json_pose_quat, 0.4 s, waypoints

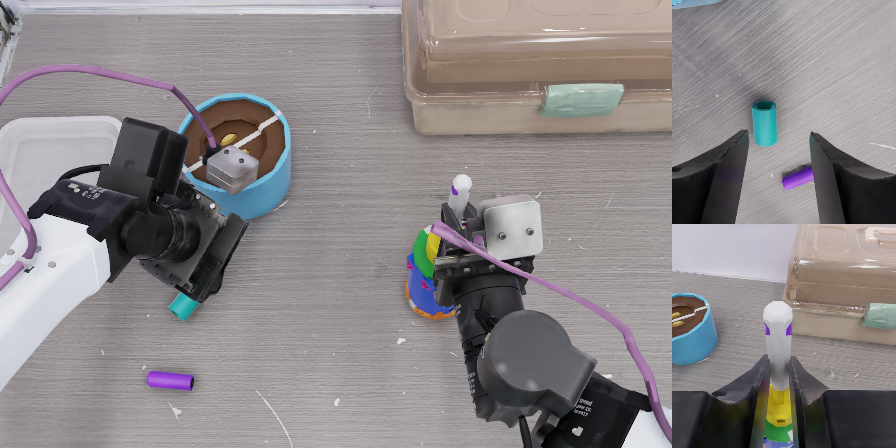R 298 -77 246, 99 15 -1, 15 -99 1, 16. L 301 206 86, 31 -23 -92, -55 -83 3, 50. Camera 0 8 856, 42 4 -90, 2 -100 -4
{"right": {"position": [0.298, -0.077, 0.246], "rotation": [0.049, -0.708, -0.056, -0.702], "gripper": 0.016}, "left": {"position": [0.301, 0.206, 0.086], "rotation": [0.069, 0.939, -0.282, 0.185], "gripper": 0.050}}

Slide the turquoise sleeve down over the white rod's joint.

{"right": {"gripper": 0.001}, "left": {"position": [0.296, 0.228, 0.062], "rotation": [0.038, 0.950, -0.284, 0.123], "gripper": 0.051}}
